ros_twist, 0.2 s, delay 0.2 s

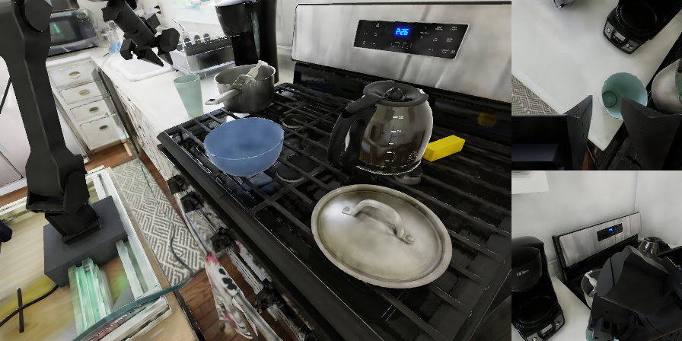R 369 339 184, 48 26 -84, 61 -78 11, 31. Camera 125 -503 367, 41 67 -61, 80 -59 -11

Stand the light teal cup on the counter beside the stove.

finished: true
